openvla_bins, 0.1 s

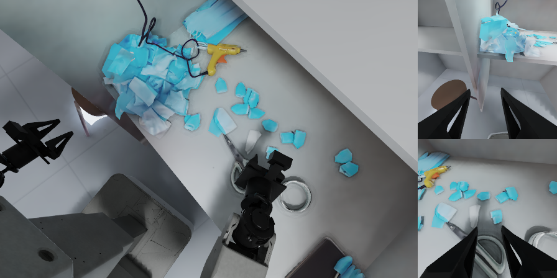R 144 61 602, 30 -54 79, 89 46 -2, 45. L -426 -30 660, 61 -61 50, 76 63 -17, 57. Base. Camera 651, 0 -25 -97

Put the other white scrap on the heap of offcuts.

128 128 128 128 128 128 127 128 128 128 128 128 128 165 130 132 130
